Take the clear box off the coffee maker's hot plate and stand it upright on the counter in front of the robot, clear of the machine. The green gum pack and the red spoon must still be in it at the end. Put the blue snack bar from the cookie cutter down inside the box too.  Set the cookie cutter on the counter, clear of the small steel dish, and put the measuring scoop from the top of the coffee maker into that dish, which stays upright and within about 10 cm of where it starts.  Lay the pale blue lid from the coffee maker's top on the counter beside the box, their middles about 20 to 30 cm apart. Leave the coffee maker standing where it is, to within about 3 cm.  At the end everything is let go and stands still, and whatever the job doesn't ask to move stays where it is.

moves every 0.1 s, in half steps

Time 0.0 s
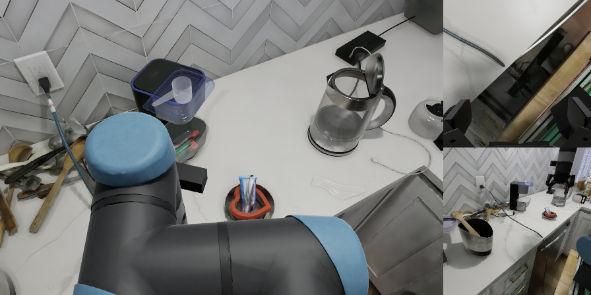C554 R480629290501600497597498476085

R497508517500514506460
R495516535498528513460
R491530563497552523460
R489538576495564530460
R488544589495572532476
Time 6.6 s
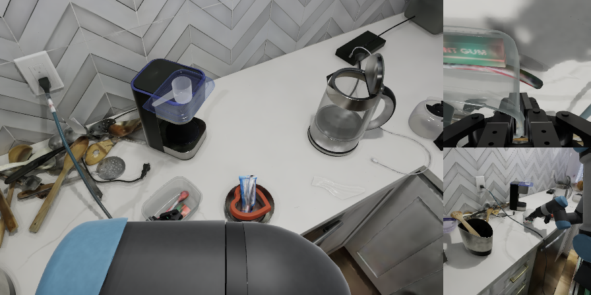C554 R455689330454568557431514429011

R500500500500500500523
R503500500500502500511
hold
hold
hold
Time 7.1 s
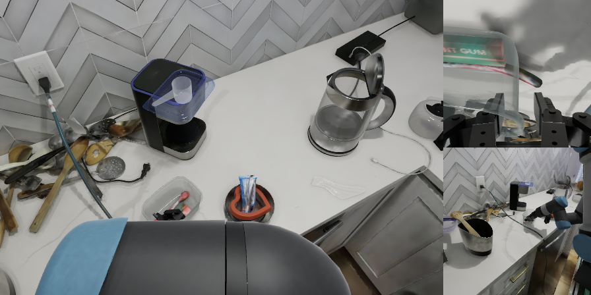C554 R456689330454568557431514429028

R502470496
R504440493
R516410496497504500500
R528406501493508498500
R562430519480524497538
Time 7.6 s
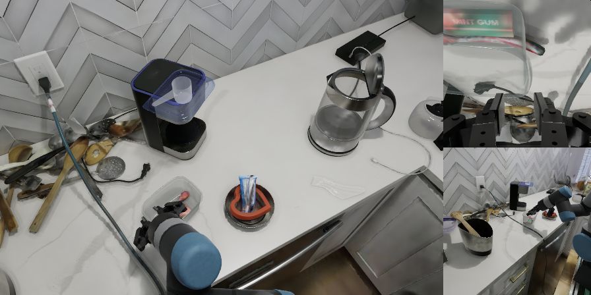C554 R459675329457571556428511431028

R590460536469536493538
R615484551459550492538
R622486556456552492524
R624488556455556490512
R626486554455554490500
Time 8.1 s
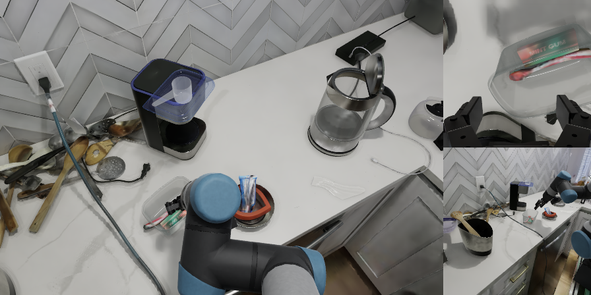C554 R484672340481589540408498461066

R626486554455554490500
R626488554454554492500
R619490553456552492500
R613492550459550492500
R588494538469538493500
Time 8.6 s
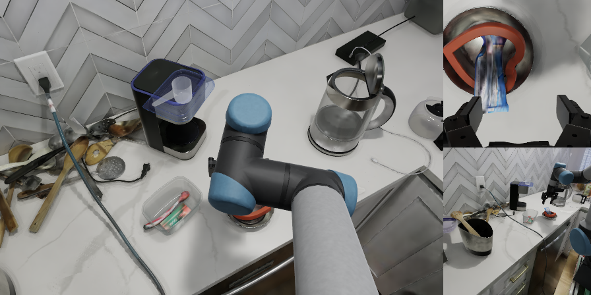C554 R511670351498599511400498502066

R567494527476528495500
R532496514489514497500
R515498507496506498500
hold
hold
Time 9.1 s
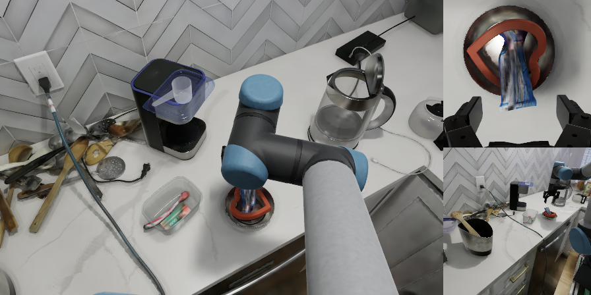C554 R517669354500600503401500511066

hold
R504524513511498497500
R506550524523494498500
R506576524523492498500
R505584514516494499500
R503572506507498499500
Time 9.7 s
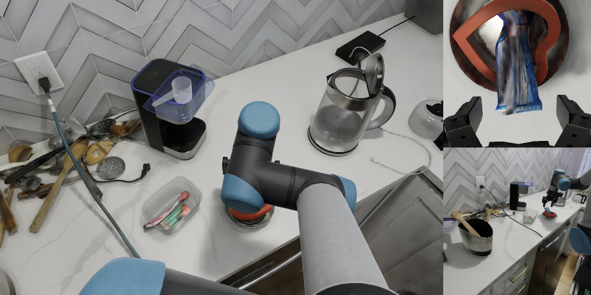C554 R518682358501599516400500507066

R501552501
R501524499500500500460
R500512497500500500460
R500504497500500500460
R499502499500500500460
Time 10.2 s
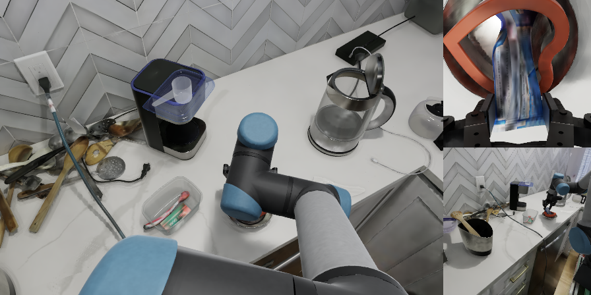C554 R518687358502598517400500507041

R500502497499500501460
R500502497499500501460
R500502500500500500461
R501480516
R502460531
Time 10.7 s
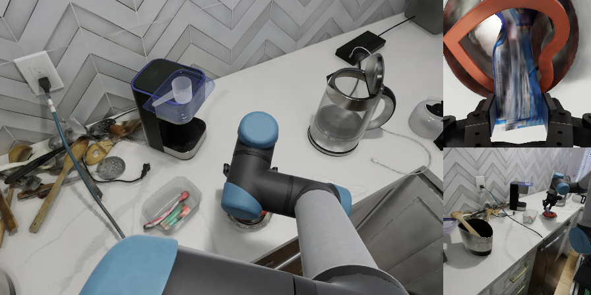C554 R518685359501599517400500507039

R499422531
R495400521
R472402502499512501490
R451424492494524503490
R413458475490540504490
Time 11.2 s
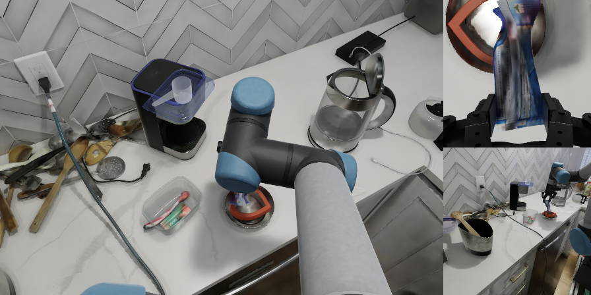C554 R512669361501599513401499517039

R392478467487550507490
R375494458487556507490
R375494458486558508490
R381492461486554505490
R388492466487552507490
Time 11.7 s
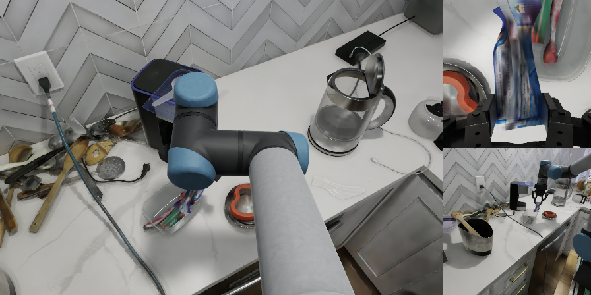C554 R486668351500600501418499557039

R416494475490538504490
R435496481493528504490
R468496492496514501490
R484498498499506501490
hold
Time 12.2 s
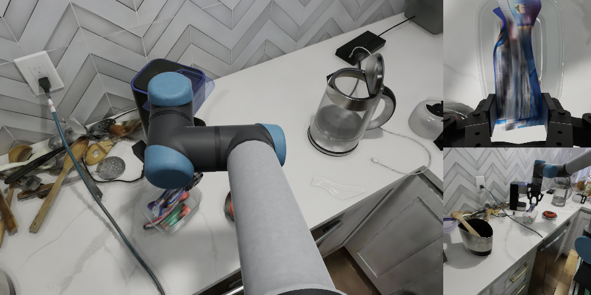C554 R476668348498600497428501570039

R497496503
R499496501
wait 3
R499522501
R499544501
R499568501
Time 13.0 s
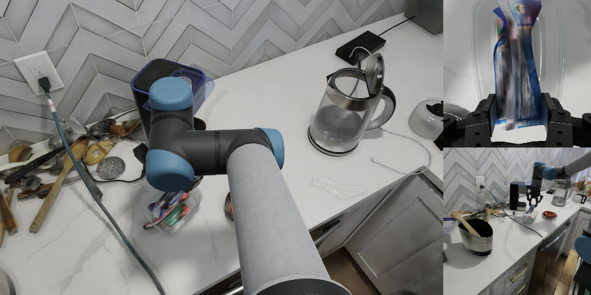C554 R475672349497600497428500570039

R499574499
R499576499
R499570496
R499552496
R499540496
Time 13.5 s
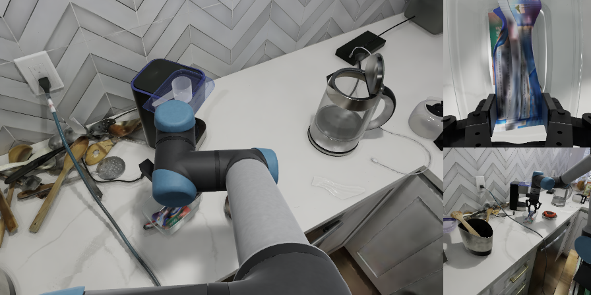C554 R475686349497600497428500570039

R499522496500498500514
R499514496500498500508
R499506496500498500508
R499504496
R499502496
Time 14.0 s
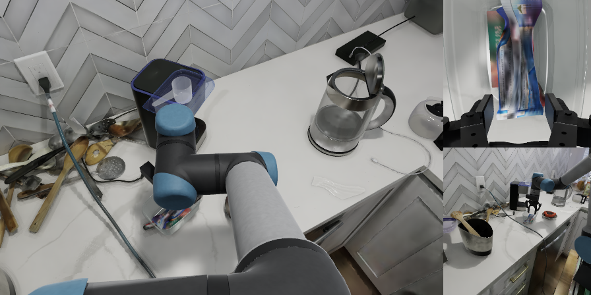C554 R475688349497600498428500569047

R499502496
hold
R500470497
R500438497
R513408499499504499500
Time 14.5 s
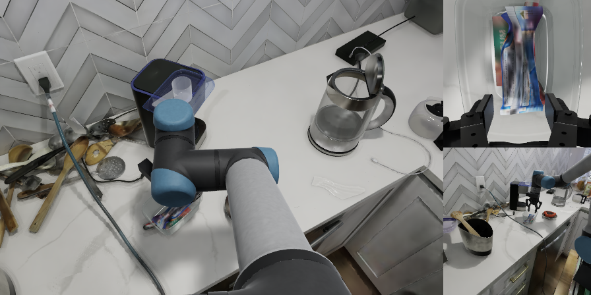C554 R475682348497600497428500569047

R524400499497508497500
R568430493492522494485
R605464489487532493485
R641496483482542490486
R648504481482546490500
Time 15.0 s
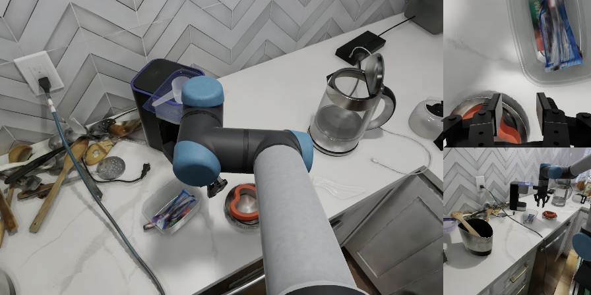C554 R495672345501599487444511582032

R648506481481546488500
R643508483482544490500
R611506486485534493500
R584506490489526494500
R541502497494512497500
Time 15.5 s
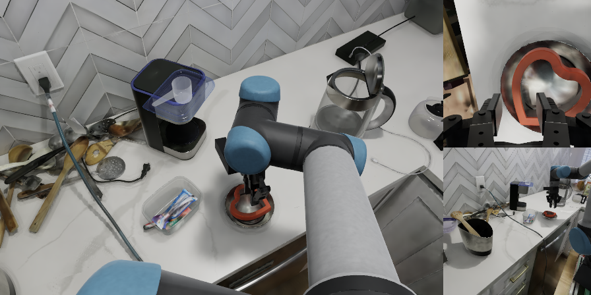C554 R520674341502597475469525592032

R521500499
R506498503
R504498502
R504498502
R504498502
R504498502
hold
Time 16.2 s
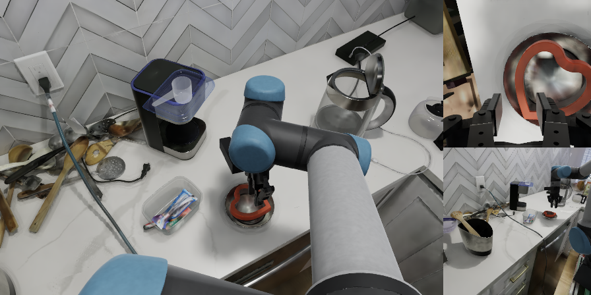C554 R521674341502597474470525592032

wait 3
R502528493
R502556484501500499500
R502582479
R502586476
R502570482
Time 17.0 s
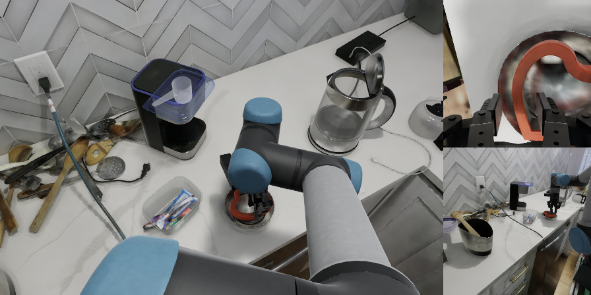C554 R522687338503597475471525592032

R502550484
R500526492500500500468
R499514493500500500468
R499506496500500500469
R499504496500500500484
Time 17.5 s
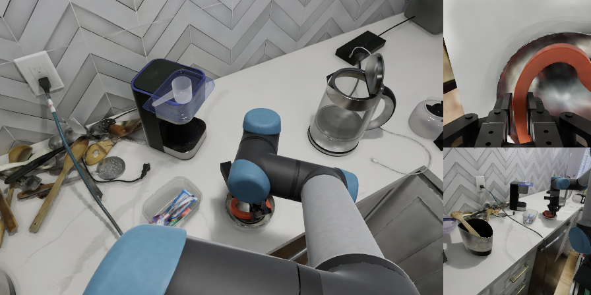C554 R522692337503597475471524592012

R499504496500500500488
R499502499500500500488
R499500499500500500488
hold
R499474499
R499448499
R500422511500496500490
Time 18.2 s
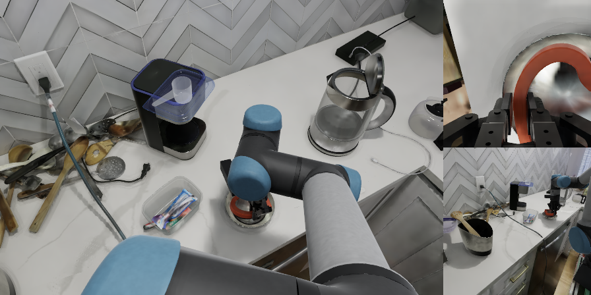C554 R522687336503597475470525592012

R502416523503492500490
R504440562504480499490
R505466592506470500490
R506492626507458499490
R506496635507454499490
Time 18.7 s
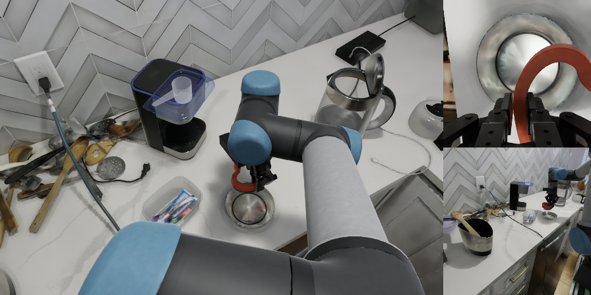C554 R524678354508598479452522585012

R505502639507452499490
R505502639506454500490
R504524612504462499490
R503544588504470499490
R500566547503484500490
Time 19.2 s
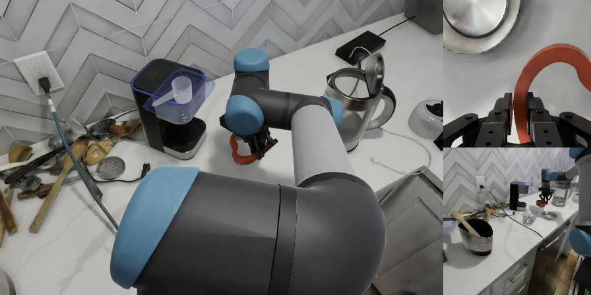C554 R525683379514598486429519568012

R498570524503492500490
R496558507
R496542504
R496520501500500500518
R496510498499500501518
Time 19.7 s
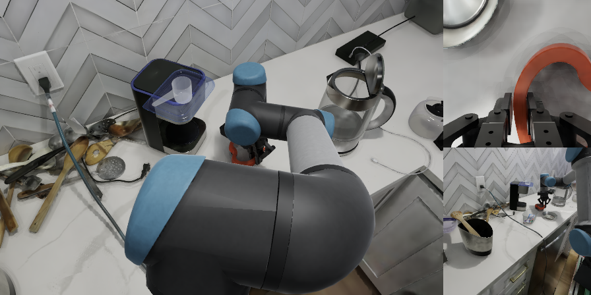C554 R525693381514598487428519567017

R497502500499500501518
R496502501500498500509
hold
hold
hold
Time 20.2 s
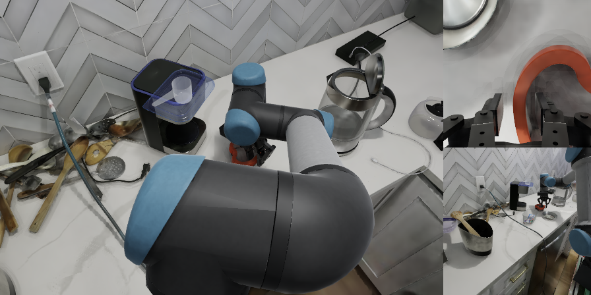C554 R525693381514598487428519567030

hold
R496472504
R491446508
R484404512
R478382515
R471358513501500501538
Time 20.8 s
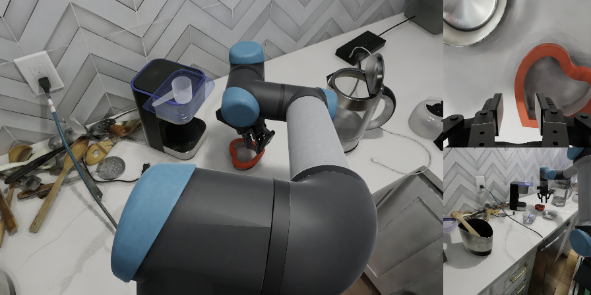C554 R522677383514598486428519566030

R467354512503500503538
R464350509506500503538
R463350507506500503525
R456352509506500503512
R449354510507500504500
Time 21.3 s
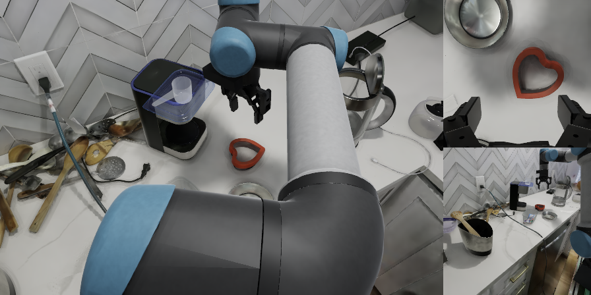C554 R514645385511599488427516567068

R432364512508500506500
R419370513510500507500
R401386517508500509500
R393398518510500510500
R386420520510500510500
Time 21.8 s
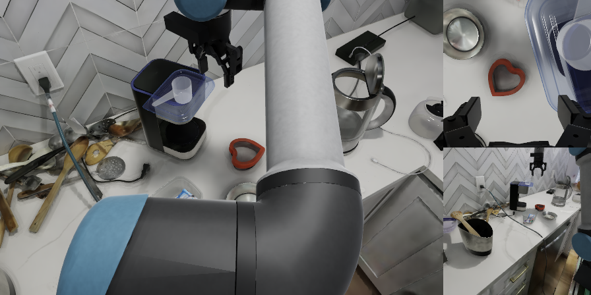C554 R494619389505600495426507567068

R388434518510500510500
R408458516507500507500
R432472512506500506500
R466488505
R484494501
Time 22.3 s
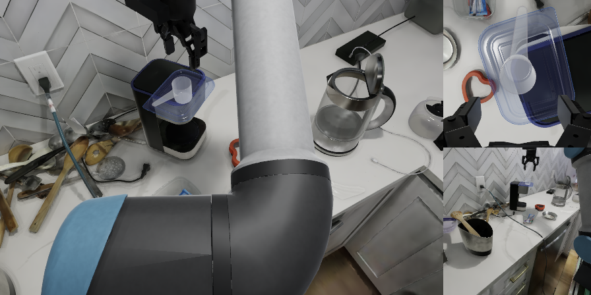C554 R477611391500600500426500567068

hold
hold
R495522491501508501500
R491546484504516504500
R489568483504516504500
R492572488503510503500
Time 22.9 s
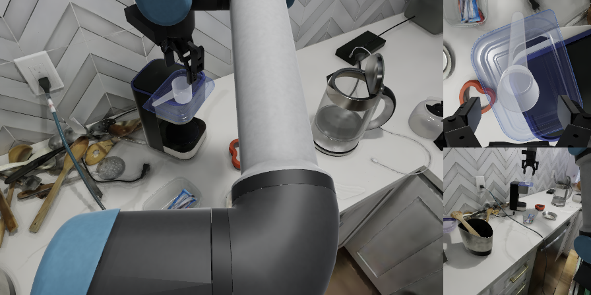C554 R476620389498600501431498573068

R496556496
R497536497
R499512499503502500460
R499504499500502500460
R499496499500500500460
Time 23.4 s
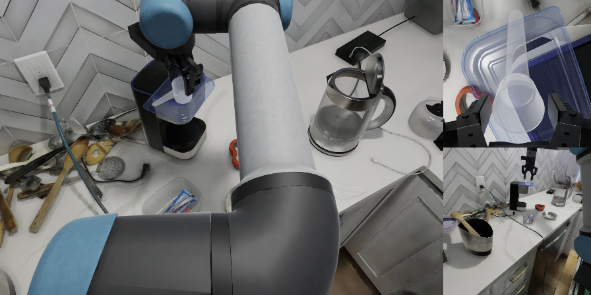C554 R476627389498600501433498574047

R499496499500500500460
R499498499503500500460
R500498497500500500460
R500498497500500500460
R502472496
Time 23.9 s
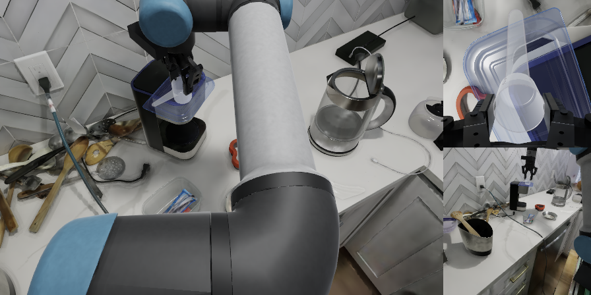C554 R476627389498600501433498574042

R504448496
R533448471
R559466449
R591498422
R604518412
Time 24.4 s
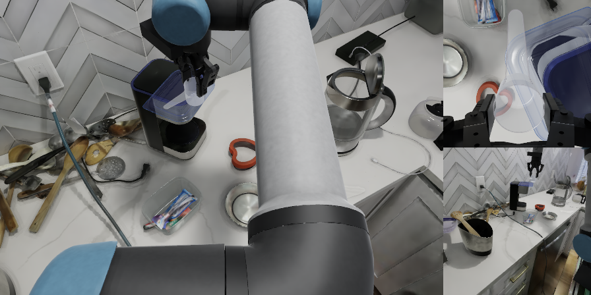C554 R487621379498600501433498574042

R609552408
R601572415
R587598426500500497490
R577612436
R571622441
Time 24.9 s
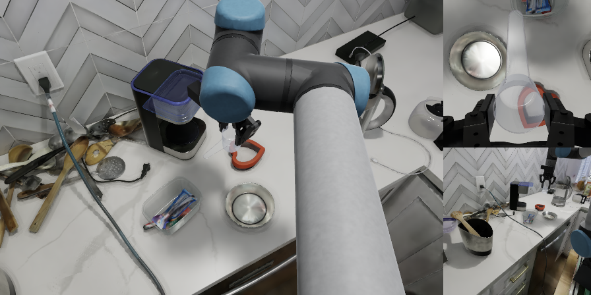C554 R507642361499600501432499574042

R571624441
R567616445499500499490
R562614447
R549584459
R539566469
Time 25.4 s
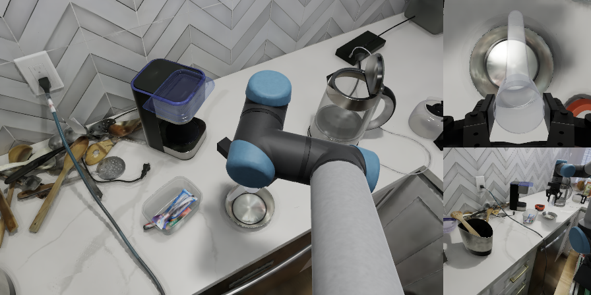C554 R520667349500600500432500574042

R520530486
R511514495
R504502499
R504502499
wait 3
R501522501
R501546501
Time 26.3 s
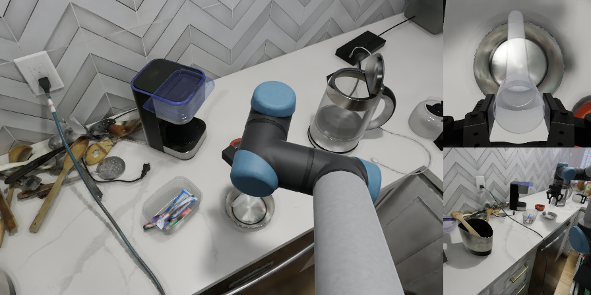C554 R522671348500600500432500574042

R500570500
R500578500
R500576500
R500570500
R500550497
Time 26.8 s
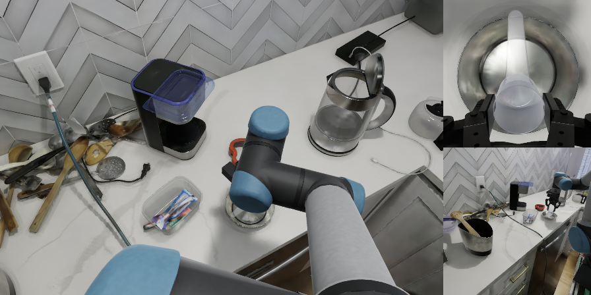C554 R522687348500600500432500574042

R500536497
R499516499499500499514
R500508500499500499514
R499502499500500500514
R500502500500500500510
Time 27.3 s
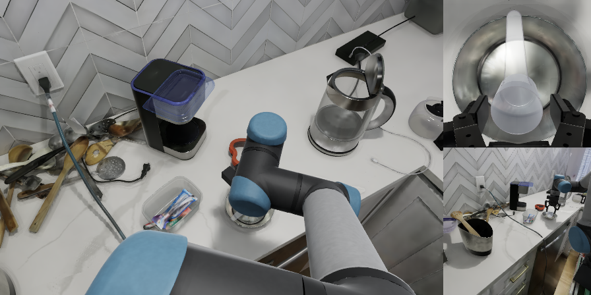C554 R522691348500600500432500574056

hold
hold
hold
R497468500
R497440500
